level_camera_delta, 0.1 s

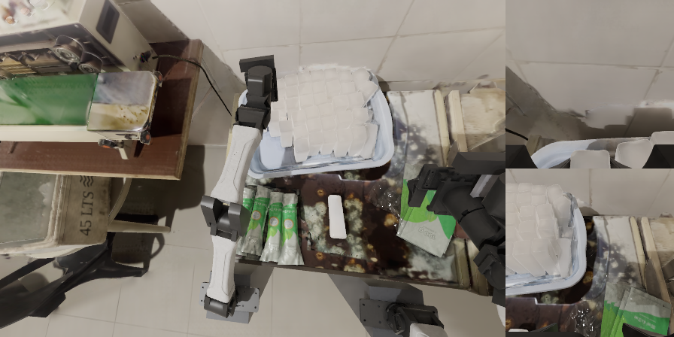R 303 547 84, 7 67 74, 100 -1 -8, 74. L -80 647 444, -3 48 88, 100 2 2, 38. Camera 764, -17 95 25, 98 18 0

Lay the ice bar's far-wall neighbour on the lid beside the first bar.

R500500500500500500500 L498469499508500501462
